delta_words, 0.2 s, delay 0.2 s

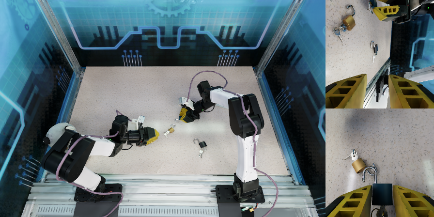R 95 891 535, -74 66 -12, -2 16 99, 24. L -35 835 398, 93 32 18, 32 -95 3, 26. Camera 938, -1 83 55, 100 1 0

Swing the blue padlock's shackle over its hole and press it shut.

R left 35 up 42 near 44 tipaway 7 ccw 8 tipleft 9 close 24 L right 6 up 2 away 18 tipaway 1 ccw 2 tipright 2 close 1
